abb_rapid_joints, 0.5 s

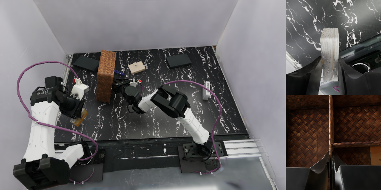R joints 54 136 73 68 23 106, 397 172 156, 86 51 9, -8 30 -95, 3. L joints 9 60 60 -73 13 37, 179 318 171, 31 -18 -93, -49 -87 1, 25. Camera -153 11 868, 51 -2 -86, -6 -100 -1
T_ROB_R: MoveAbsJ [53.8,135.7,73.4,67.8,23.0,106.1], vmax, fine, tool0;
T_ROB_R: g_MoveTo 3.4;
T_ROB_L: MoveAbsJ [9.1,59.7,59.7,-72.9,12.6,37.2], vmax, fine, tool0;
T_ROB_L: g_MoveTo 25.5;

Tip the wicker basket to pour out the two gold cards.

T_ROB_R: MoveAbsJ [55.8,143.5,81.8,79.5,33.5,110.5], vmax, fine, tool0;
T_ROB_R: g_MoveTo 0.0;
T_ROB_L: g_MoveTo 18.9;
